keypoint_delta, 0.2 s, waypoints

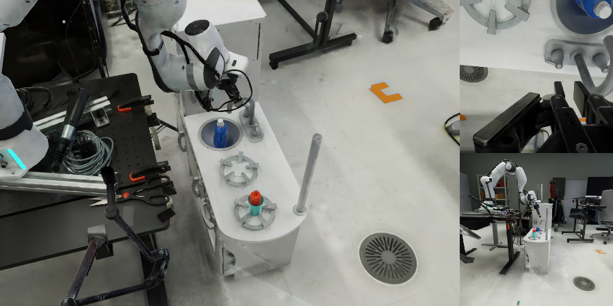R 30 982 1016, 32 93 16, -41 -1 91, 17. Camera 1202, 0 77 63, 100 -1 0

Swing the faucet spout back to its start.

R517502519497499519489501504
